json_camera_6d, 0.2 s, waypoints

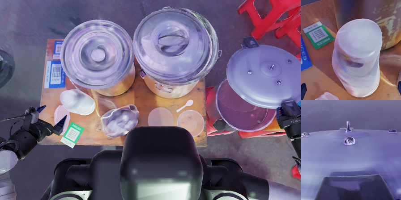R 572 8 890, -19 -91 37, 98 -19 4, 54. L -416 51 910, 33 -62 71, 91 40 -7, 103. Camera 1151, 0 -18 -98
{"right": {"position": [0.572, 0.008, 0.890], "rotation": [-0.037, -0.367, -0.930, 0.981, -0.190, 0.036], "gripper": 0.054}, "left": {"position": [-0.416, 0.051, 0.910], "rotation": [0.243, -0.675, -0.696, 0.913, 0.401, -0.070], "gripper": 0.103}}

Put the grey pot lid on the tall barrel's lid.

{"right": {"position": [0.582, -0.009, 0.827], "rotation": [-0.039, -0.332, -0.943, 0.972, -0.232, 0.042], "gripper": 0.013}, "left": {"position": [-0.416, 0.051, 0.910], "rotation": [0.243, -0.675, -0.696, 0.913, 0.401, -0.070], "gripper": 0.103}}
